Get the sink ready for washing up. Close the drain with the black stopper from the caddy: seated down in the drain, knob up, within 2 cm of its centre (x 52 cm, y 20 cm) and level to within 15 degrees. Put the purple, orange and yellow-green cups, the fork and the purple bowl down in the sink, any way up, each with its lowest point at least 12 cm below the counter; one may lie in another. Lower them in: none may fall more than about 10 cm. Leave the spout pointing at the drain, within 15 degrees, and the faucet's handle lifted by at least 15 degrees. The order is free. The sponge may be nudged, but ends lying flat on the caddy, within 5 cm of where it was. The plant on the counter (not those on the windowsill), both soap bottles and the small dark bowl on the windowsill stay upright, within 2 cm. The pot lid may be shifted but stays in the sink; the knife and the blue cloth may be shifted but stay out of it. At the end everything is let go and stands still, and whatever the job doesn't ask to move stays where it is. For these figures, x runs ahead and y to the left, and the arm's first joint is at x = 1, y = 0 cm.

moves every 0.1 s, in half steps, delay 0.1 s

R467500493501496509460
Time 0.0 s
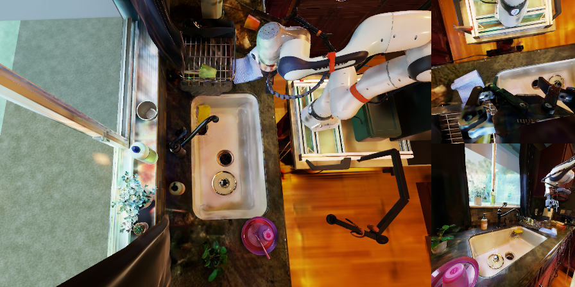C578 R562742373523597494486497401090e662651359

R434502482500492519460
R389504471501486532460
R360504458500480540460
R342504448499476543460
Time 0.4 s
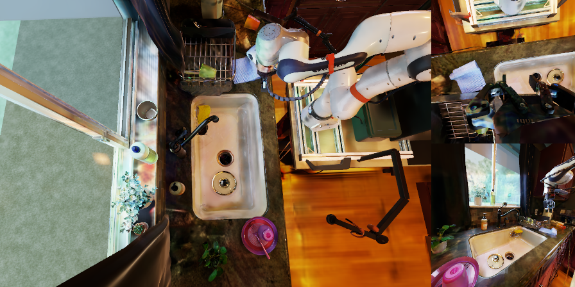C578 R552742372512599496490497401052e661651359

R335504445497476544460
R333504445497476544470
R329502447497476544485
R333502445497476544494
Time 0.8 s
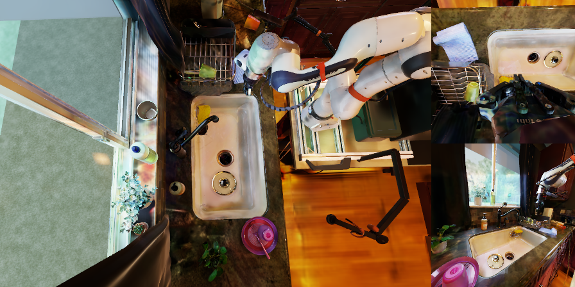C578 R528743365487599497502497400004e653649360

R333502442497476544500
R340504433495476541500
R346504425495476541500
R356506414493476538500
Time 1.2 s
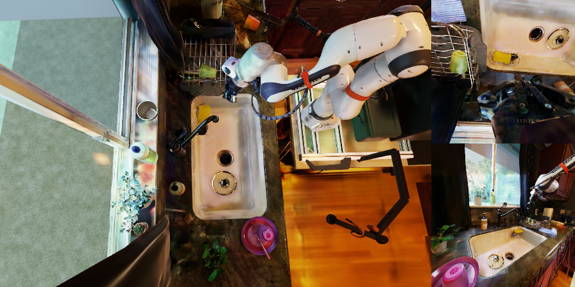C578 R505744357465593494515499401001e641648360

R361508408492476536500
R382508411493478530500
R398508420495482527500
R432502448496488517500
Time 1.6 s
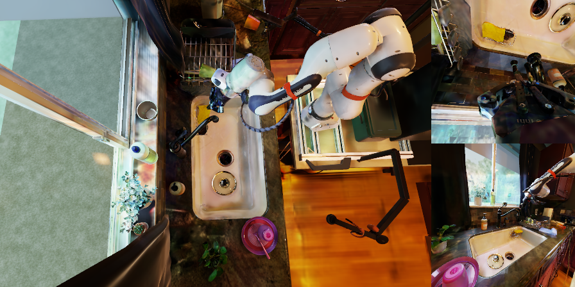C578 R487746344450585486526500403001e627649359

R459496472498494511500
R485490481499496506500
R503484479
R515484472
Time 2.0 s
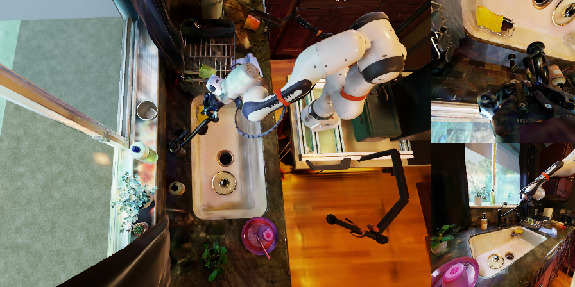C578 R481748340447583484529501404001e620650357

R523484464
R530484465
R538486467
R550486456
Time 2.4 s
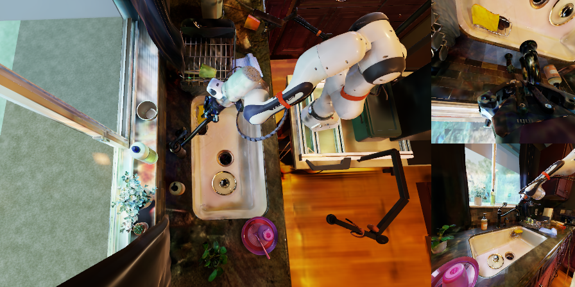C578 R482748335447583483531500405001e621650356

R560484445
R568486428
R570486420
R564486414
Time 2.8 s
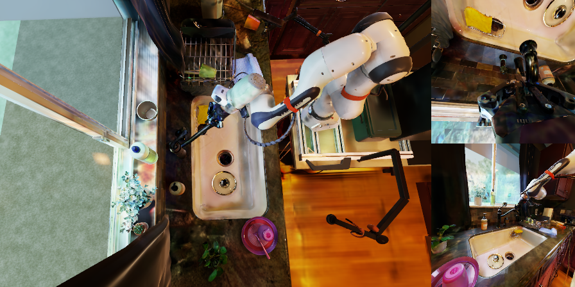C578 R488748327447583483531500405001e624649356

R558486416
R549486424
R542488428
R529486456
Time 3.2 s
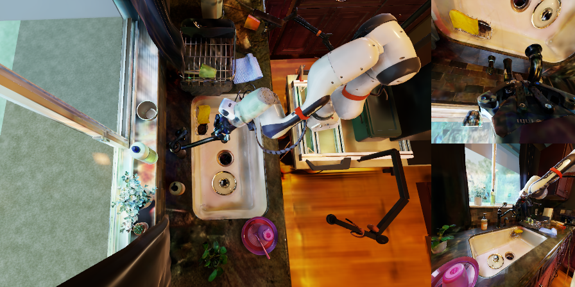C578 R494748312447583482531500405001e628649354

R519486481
R513486501
R509486511
R509486511
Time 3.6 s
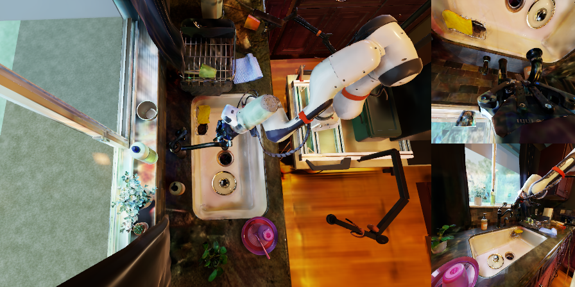C578 R496748307447583482531499405001e628649353

R510488508
R510490505
R508494502
R503498501
